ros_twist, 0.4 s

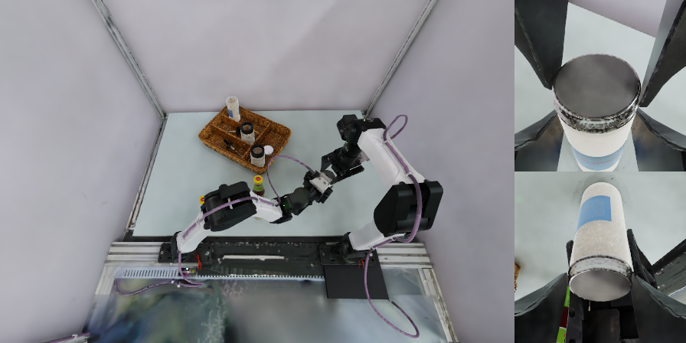R 262 -244 159, 1 0 -100, -89 -45 -1, 58. L 259 -238 113, 67 -74 -2, -74 -67 -1, 59. Camera -119 10 848, 50 3 -87, 1 -100 -2

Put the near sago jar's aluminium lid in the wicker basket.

right_twist: {linear: {x: 0.002, y: 0.005, z: -0.002}, angular: {x: -0.01, y: 0.02, z: 1.32}}
right_gripper: {position: 0.017}
left_twist: {linear: {x: 0.004, y: 0.000, z: 0.002}, angular: {x: -0.01, y: 0.00, z: 0.03}}
left_gripper: {position: 0.017}
